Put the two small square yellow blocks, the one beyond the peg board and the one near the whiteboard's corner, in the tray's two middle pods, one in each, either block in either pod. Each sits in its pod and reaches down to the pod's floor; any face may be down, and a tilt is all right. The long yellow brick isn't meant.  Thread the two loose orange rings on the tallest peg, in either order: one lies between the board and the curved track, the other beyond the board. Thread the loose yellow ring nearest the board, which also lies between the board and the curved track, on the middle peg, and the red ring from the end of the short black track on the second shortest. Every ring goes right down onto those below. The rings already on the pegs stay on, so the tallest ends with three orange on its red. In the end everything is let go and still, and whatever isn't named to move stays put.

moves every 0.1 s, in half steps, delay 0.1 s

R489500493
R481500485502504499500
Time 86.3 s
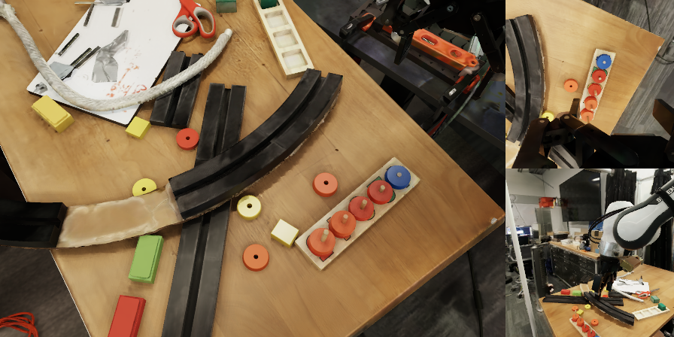C563 R552597326502599485581489442083e606483428

R453500465504508499500
R425498444506514500500
R390498420510520499475
R365502403514522498475
R347506390516526497477
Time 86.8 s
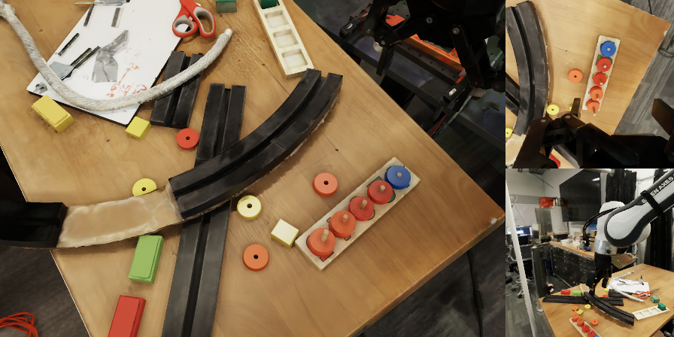C563 R541596318501599486577490437071e599484419

R335508379518528496487
R334524377520528496500
R336538377520528498500
R352582386518526498500
R364618397516524499500
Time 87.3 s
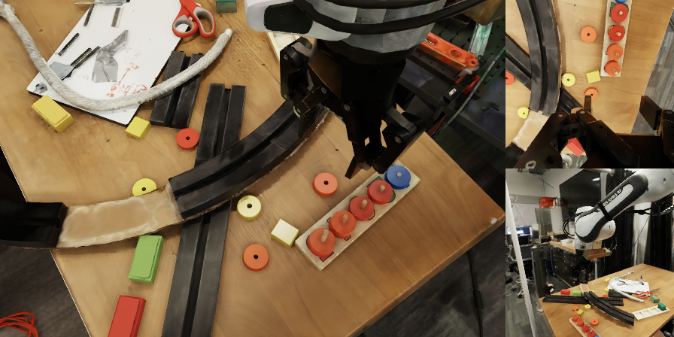C563 R515599299500600494566495425058e580492396

R392648419513518500500
R415660437511514501500
R441658454507510502500
R460650467503506503500
R471624476501504504500
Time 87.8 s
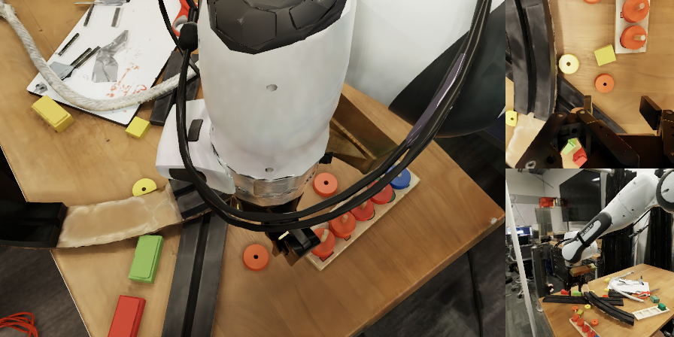C563 R503629290503600500559498420058e565508377

R477602482502502506500
R478572484500502506500
R481550485500502506500
R481534487500502506500
R481524487500502506500
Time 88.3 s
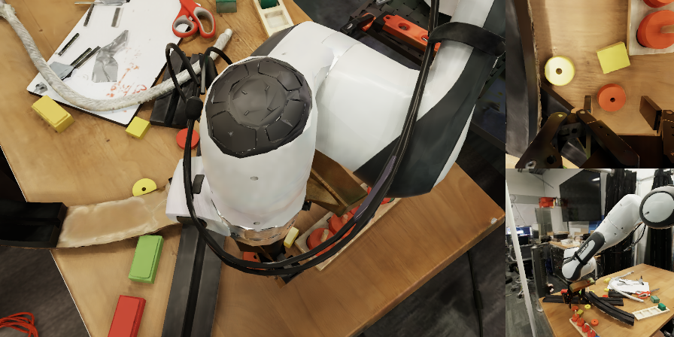C563 R502646289503600500559498419058e560516371

R487518494500502506500
R492518501500502506500
R492512501500502506500
R492506501500502506500
R492500501500502506500
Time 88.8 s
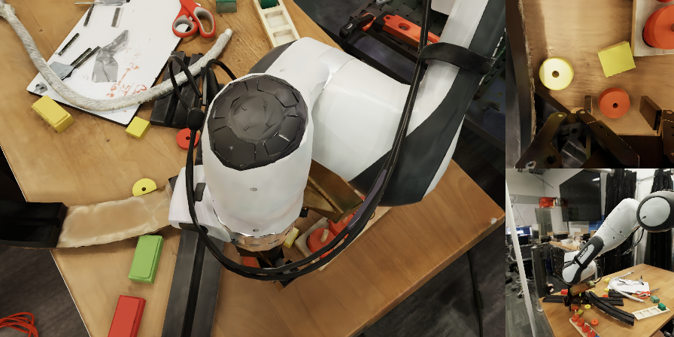C563 R502649289503600500559498419058e559518370

R492496501500502506500
R492496501502502506500
R492496502502502506500
R494496502
R498496501
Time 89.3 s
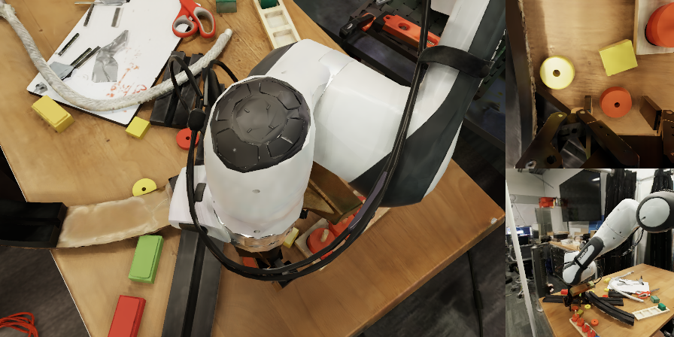C563 R501649289501600500559499419058e559519370

hold
hold
hold
hold
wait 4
R503498501500500500460
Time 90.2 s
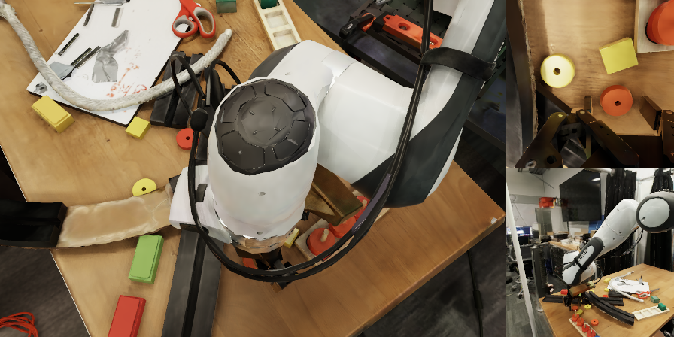C563 R501649289500600500558500419058e560519369

R502500499500500500460
R502500499500500500460
R502500499500500500460
R502500499500500500463
R501500497500500500463
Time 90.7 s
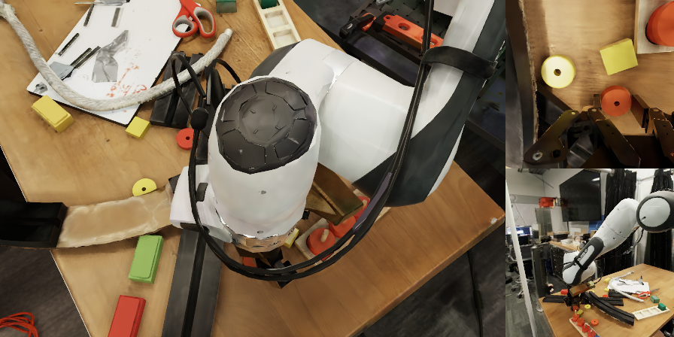C563 R501649289500600500558500419038e560518370

R501480497500500500463
R501458497
R504416501
R510380505
R538370515
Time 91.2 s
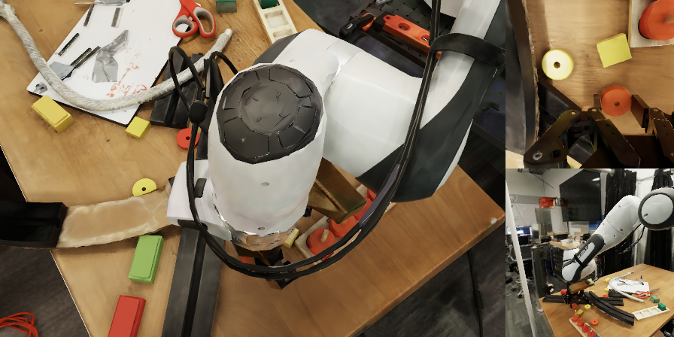C563 R500641288499600499559500419038e562514372

R566374523
R598416531
R619454537
R620490539
R608508534
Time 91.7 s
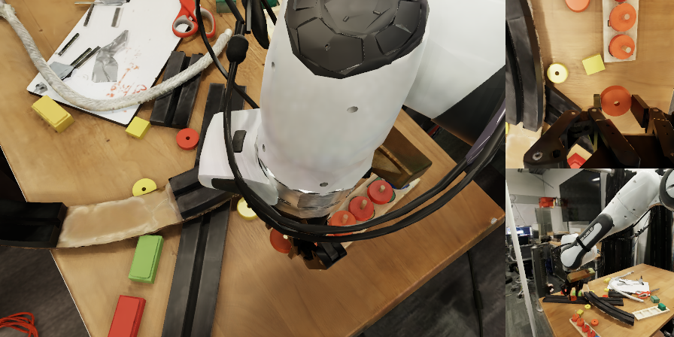C563 R515625290499600500558500419038e570503379

R573526525
R543540516
R517540507
R504538501
R498526494
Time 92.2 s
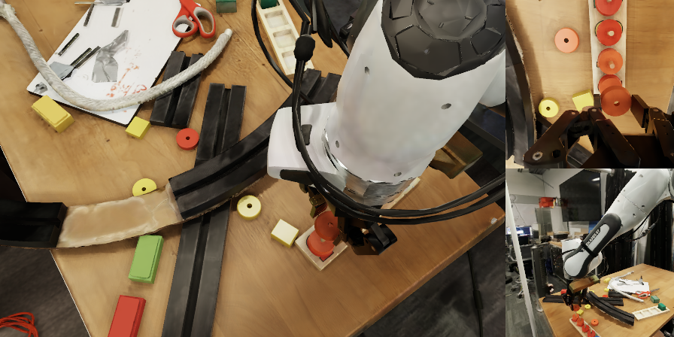C563 R525630295500600501558501419038e575500381

R494518489
R494512487
R494510487
R494510487
R494510487
R494510487
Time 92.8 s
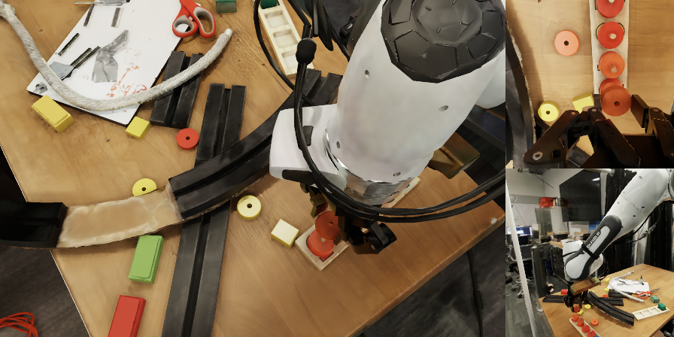C563 R525632295500600501558501419038e574500380

R494508487
R494504489
R495500491
R496498495
hold
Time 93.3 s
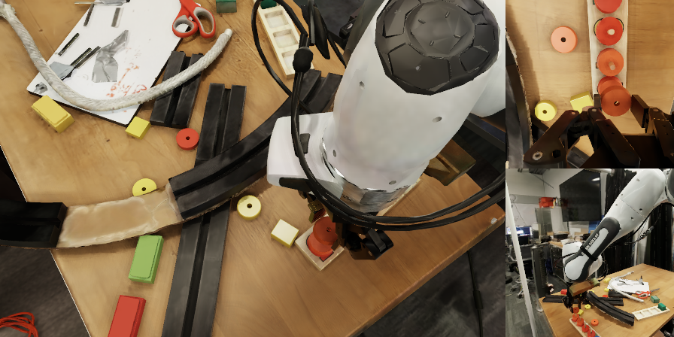C563 R524633293500600500558500419038e574501379

hold
hold
R503500503
R501500504
R501500504
R501500504
R501500504
R501500504
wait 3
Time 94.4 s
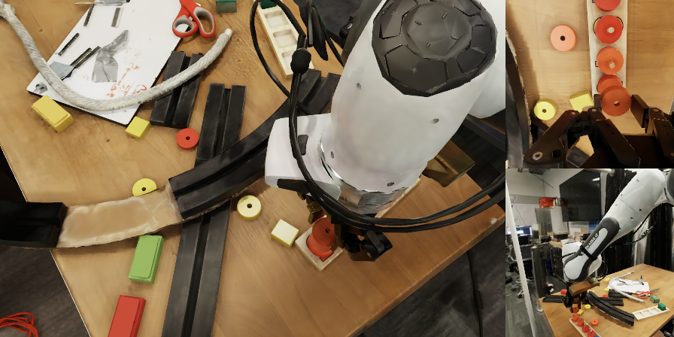C563 R524633293500600500558500419038e573501379

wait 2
R501504502
R501508502
R501510502
R501508502
R500506500
R499504498
R497504497
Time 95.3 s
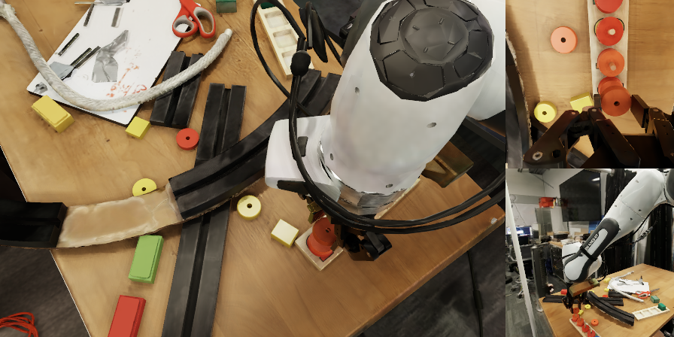C563 R524634294501600501558500419038e573502379

R496504495
R496512495
R496520495
R496526495
R496528493
R495526491
R494526489
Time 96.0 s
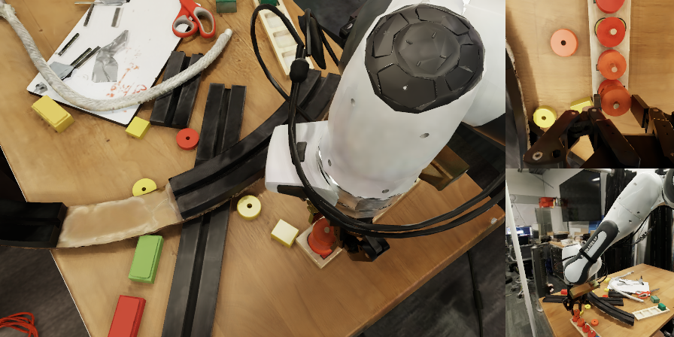C563 R525637295501600502558501419038e572503378

R492524488
R492522488
R492516488
R492510488494500502490
R492506488494500502490
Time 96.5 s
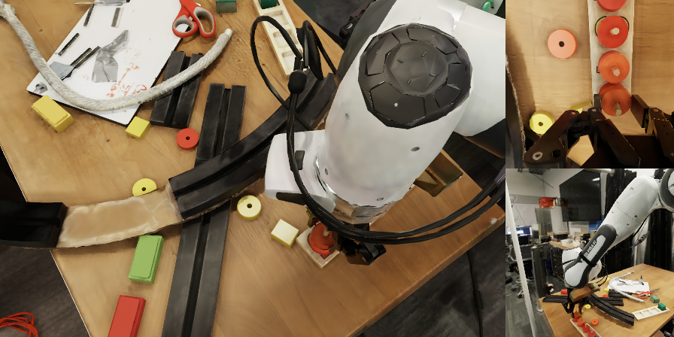C563 R525640295501600502559501419038e571504376

R492504490494500502490
R494504489
R494504489
R497504490
R498502494
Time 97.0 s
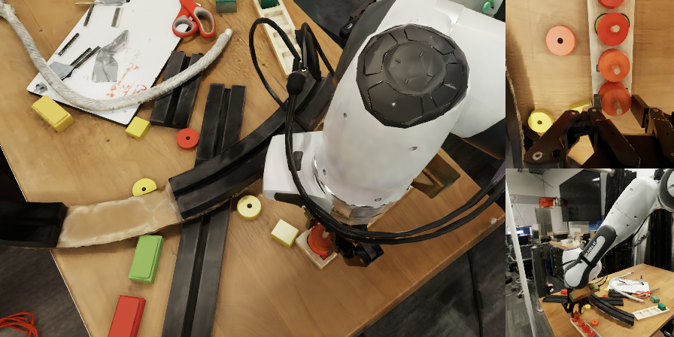C563 R524641294501600501558500419038e571505376

hold
hold
hold
hold
hold
R500498500500500500520
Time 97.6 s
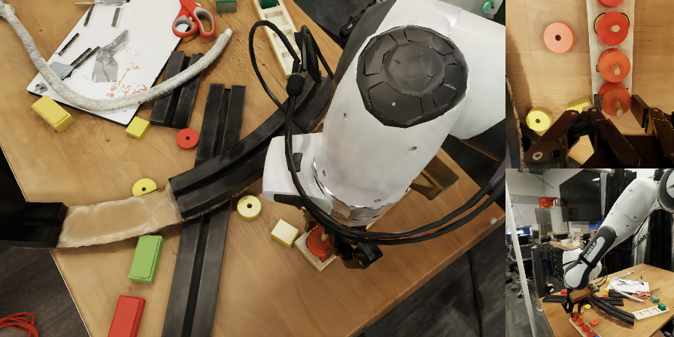C563 R524641293500600500558500419037e571505376

R500498500500500500520
R500498500500500500520
R501498502500500500513
R503498501
hold
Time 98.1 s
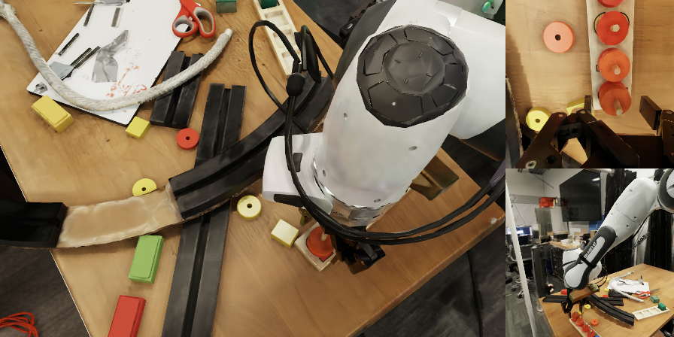C563 R524641293500600500558500419057e571505376

hold
R503480501
R501460502
R497428503500508500500
R492400509502516499500
R481404521504536499500
R471420528504556499500
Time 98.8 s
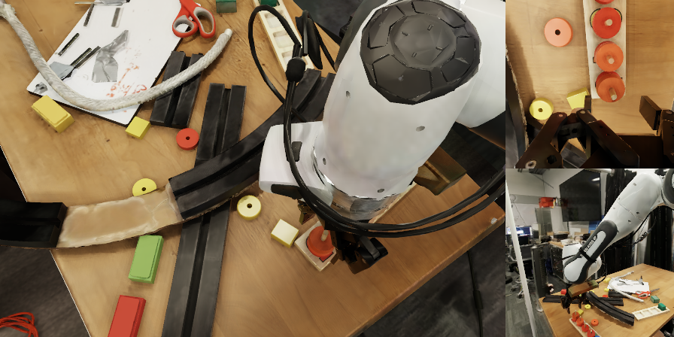C563 R522631292500600498554498416057e572502379

R459452536506580498488
R452478541506598498488
R446492541506612498489
R441496538505618496500
R442498534505618496500
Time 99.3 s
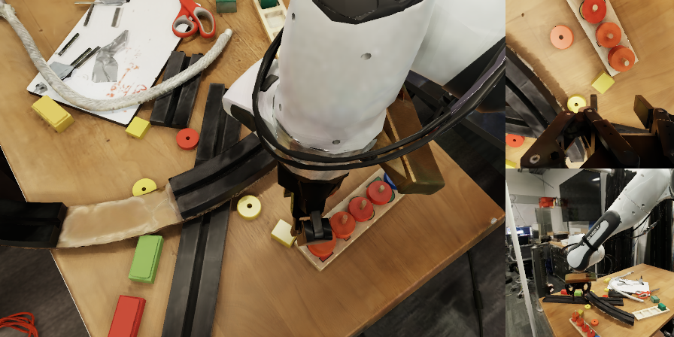C563 R511625298499600497499497400045e573500382

R440500530505616496500
R447530525506604498500
R454560521506594498500
R468586512508570498500
R476602504506552498500
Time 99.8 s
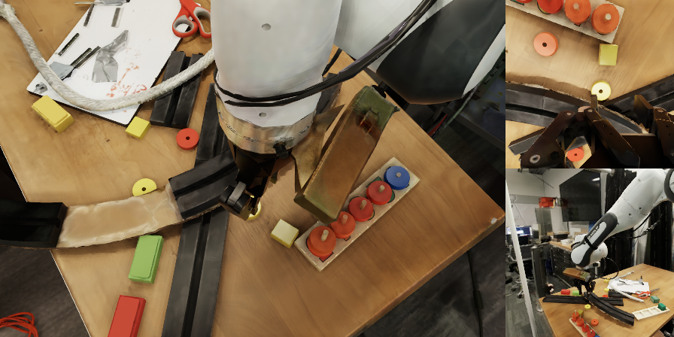C563 R501629305500600498441499419045e571502380

R484594495504532501500
R489580491503520501500
R496556493503512501500
R501538496501508502500
R501520496501506502500
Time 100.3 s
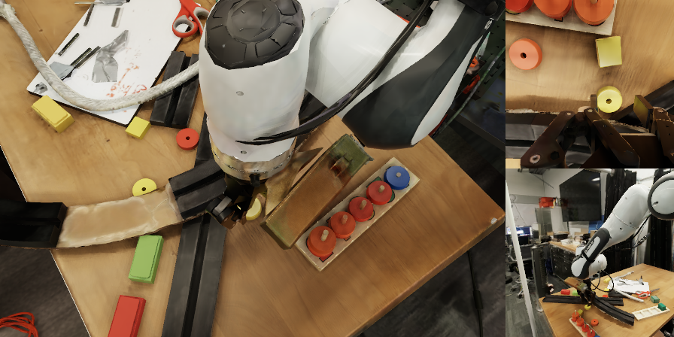C563 R499644306501600500432500427045e568509374

R503510495501506502500
R503506495
R503504495
R503504495
R503504495
R503504497
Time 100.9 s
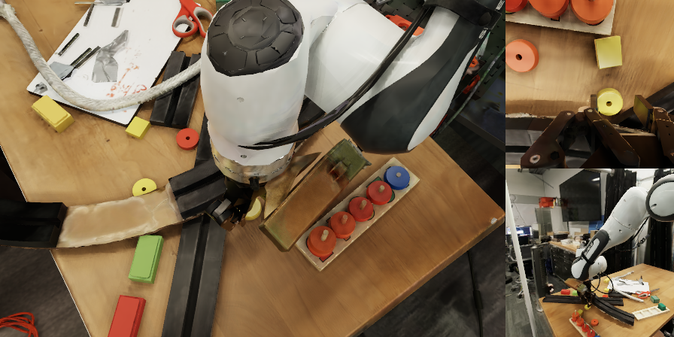C563 R500644306500600499431500427045e567509373

R501504497
hold
R496502501
R494500502
R496500501
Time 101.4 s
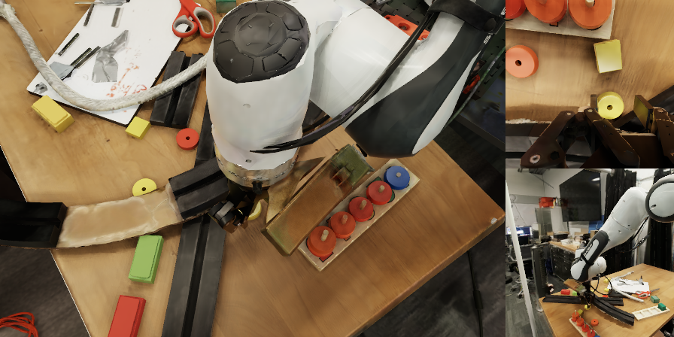C563 R500645305500600500430500429045e568510372

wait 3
R499500504
R499502509
R499508509
R501514508
R501516508
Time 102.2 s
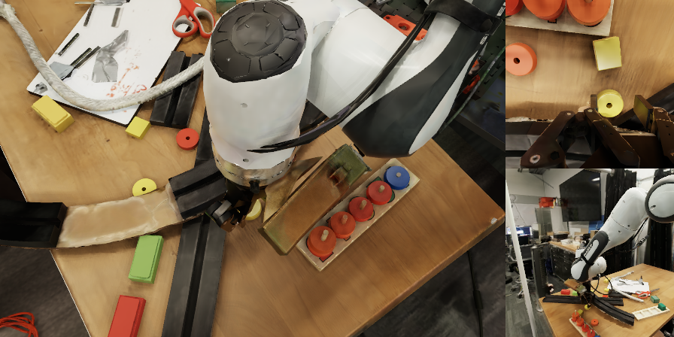C563 R499646306500600500430500429045e567510372

R502518508
R504518507
R504516505
R504510505
R505506503
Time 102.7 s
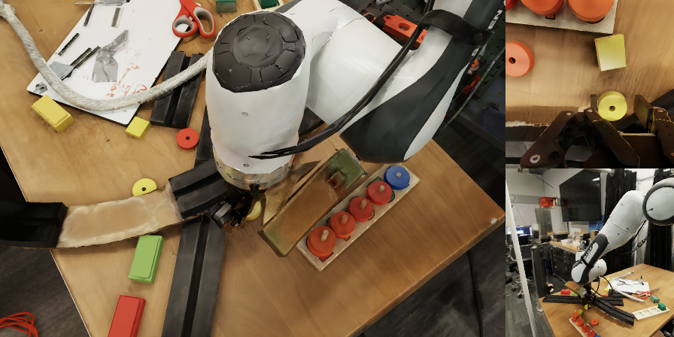C563 R499649306499600501430500429045e567511371

R505502503
R505500503
R505500503
R505500503
R505500503
R505500503
R505500503
R505500503
R505498503
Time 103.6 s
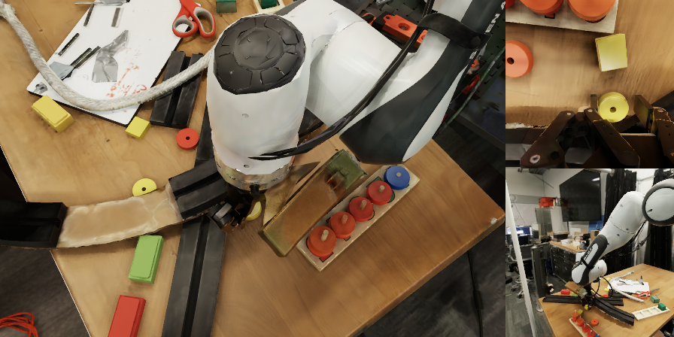C563 R499649306499600500430500429045e567512371

R503498501
R503496501
R501496502
R501494502
R503494501
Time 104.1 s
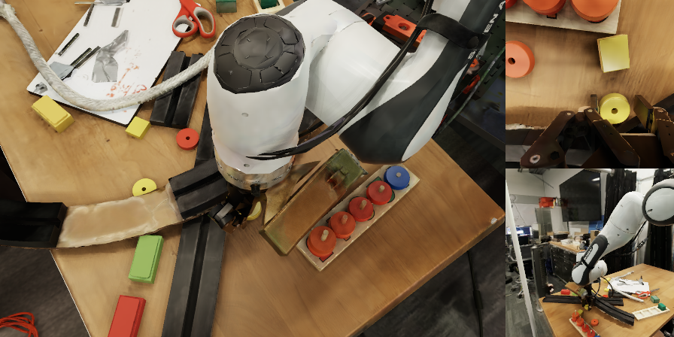C563 R500650307500600500430500428045e567512371

R503494501
R503496501
R503496501
hold
hold
hold
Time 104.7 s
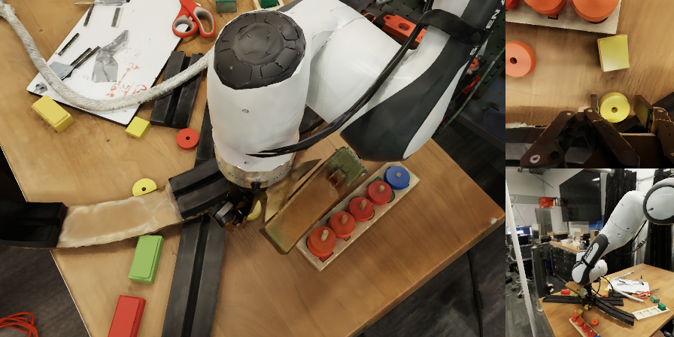C563 R500649307500600500430500428045e567511372

hold
hold
R500502500502500499460
R500502500502500499460
R500502500502500499460
R500502500502500499465
